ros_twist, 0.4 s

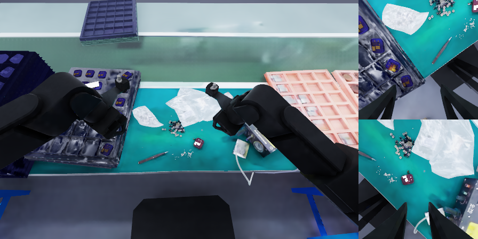R 456 -116 166, 24 25 -94, 71 -71 0, 31. L 444 196 202, 13 -11 -98, -64 -76 0, 63. Base. Camera 221 22 603, 50 -3 -87, -5 -100 1

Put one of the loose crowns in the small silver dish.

right_twist: {linear: {x: 0.022, y: 0.064, z: -0.084}, angular: {x: -0.17, y: 0.22, z: -0.31}}
right_gripper: {position: 0.015}
left_twist: {linear: {x: 0.000, y: 0.000, z: 0.000}, angular: {x: 0.00, y: 0.00, z: 0.00}}
left_gripper: {position: 0.063}
cmd_vel: {linear: {x: 0.000, y: 0.000}, angular: {z: -0.002}}
